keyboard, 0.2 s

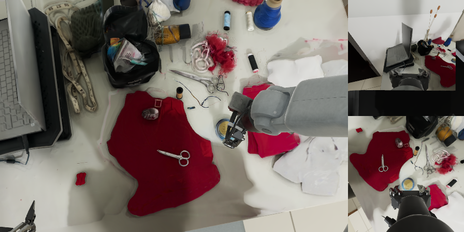R 155 1178 280, -20 98 9, 38 -1 92, 82. L -365 1007 66, 6 59 80, 100 1 -8, 89. Camera 1215, 0 97 26, 100 0 0

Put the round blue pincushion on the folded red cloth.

R> a1 f9 w1
